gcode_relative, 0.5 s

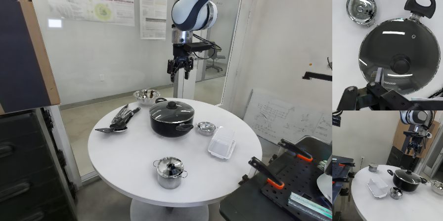R 629 66 291, -2 -1 -100, -13 99 -1, 82. Camera 45 542 509, 74 -51 -45, -55 -83 2

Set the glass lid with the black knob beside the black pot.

G91 G1 X6.6 Y0.2 Z-21.3 A0.4 B0.1 C-0.7 S81.6
